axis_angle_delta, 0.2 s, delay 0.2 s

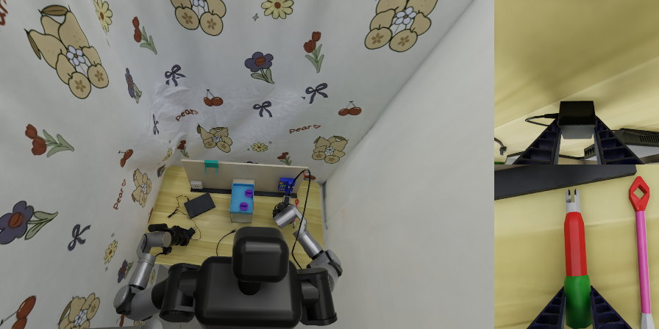R 437 -209 17, 43 -8 -90, -19 -98 0, 26. L 315 321 14, 33 -31 -89, 68 73 0, 34. Camera -82 22 1413, 52 -1 -85, 2 -100 2

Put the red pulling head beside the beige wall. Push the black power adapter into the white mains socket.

right position: -1.6 -0.2 2.4; rotation: -0.36 0.34 -0.87 0.2; gripper: 0.0
left position: 1.3 0.0 3.0; rotation: 0.02 0.02 1.00 1.3; gripper: 0.0
